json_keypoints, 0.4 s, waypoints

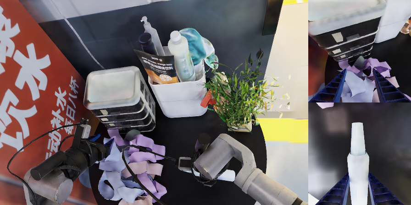R 362 -154 78, 2 24 -97, 100 -4 1, 38. L 430 196 251, 74 -19 -64, -25 -97 -1, 58. Camera 158 -219 1063, 44 26 -86, 11 -96 -24
{"right": {"points": [359.5, -182.9, 194.4, 333.2, -152.6, 77.6, 391.6, -155.0, 78.5]}, "left": {"points": [340.7, 218.9, 328.7, 419.7, 158.5, 251.0, 439.4, 234.1, 251.6]}}

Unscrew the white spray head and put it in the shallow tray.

{"right": {"points": [346.6, -182.4, 201.7, 352.7, -130.7, 93.2, 372.1, -135.6, 93.8]}, "left": {"points": [350.2, 175.7, 351.7, 405.0, 109.5, 262.2, 436.2, 164.8, 262.9]}}
